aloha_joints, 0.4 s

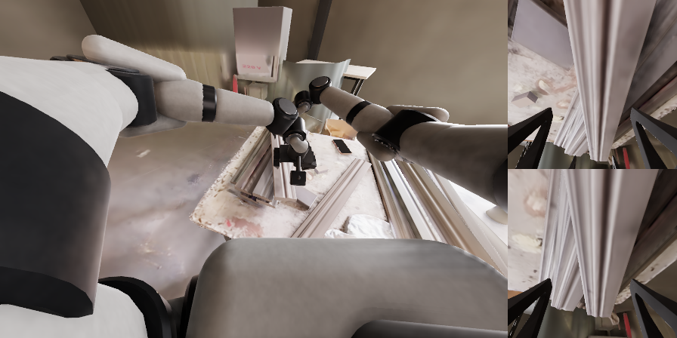R joints -61 14 -36 -57 -63 -62 -67, 640 -83 135, 27 -1 -96, 7 100 1, 89. L joints -83 24 -81 -104 -32 -16 -67, 440 -73 136, 27 -2 -96, 8 100 0, 89. Torso joints 600. Base. Camera 64 61 510, 70 0 -72, 1 -100 0
[-1.441, 0.417, -1.420, -1.816, -0.553, -0.273, -1.177, 0.99, -1.064, 0.239, -0.620, -1.003, -1.106, -1.081, -1.174, 0.99, 0.600, 0.000, 0.000, 0.000]

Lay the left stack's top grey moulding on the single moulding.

[-1.441, 0.417, -1.420, -1.816, -0.553, -0.273, -1.177, 0.99, -1.064, 0.239, -0.620, -1.003, -1.106, -1.081, -1.174, 0.99, 0.600, 0.017, 0.003, 0.021]
